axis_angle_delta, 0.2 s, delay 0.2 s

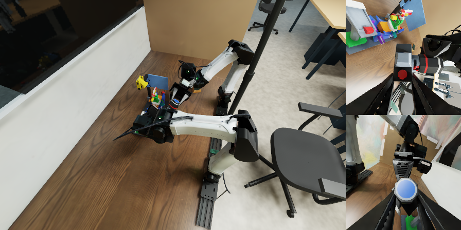R 254 49 263, 6 100 -1, 91 -5 42, 38. L 257 114 235, 10 -84 -53, -37 -53 77, 33. Camera 117 508 782, 19 -59 -79, -95 -31 0

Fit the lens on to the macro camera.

right position: 0.0 0.1 -0.2; rotation: 0.42 0.51 -0.75 6.0; gripper: 2.6
left position: 0.0 0.0 0.1; rotation: -0.95 0.18 -0.24 0.4; gripper: 1.9
